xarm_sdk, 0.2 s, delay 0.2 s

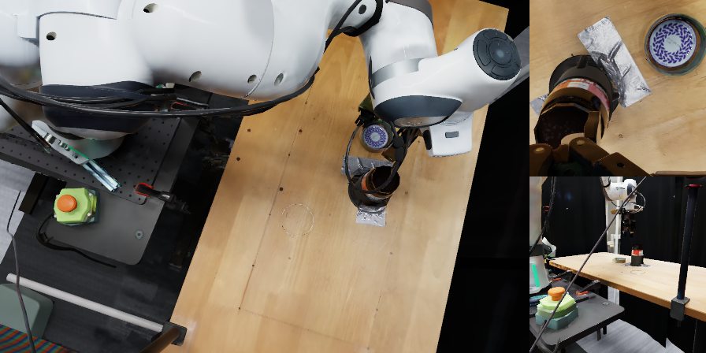R 657 191 175, -2 1 -100, 30 95 0, 87. Camera 492 -150 949, -8 20 -98, 93 37 0
arm.set_servo_cartesian([657.1, 191.2, 175.4, 179.9, -1.0, 162.5])
arm.set_gripper_position(848)

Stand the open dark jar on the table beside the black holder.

arm.set_servo_cartesian([661.3, 134.5, 169.9, 180.1, -0.9, 160.3])
arm.set_gripper_position(850)
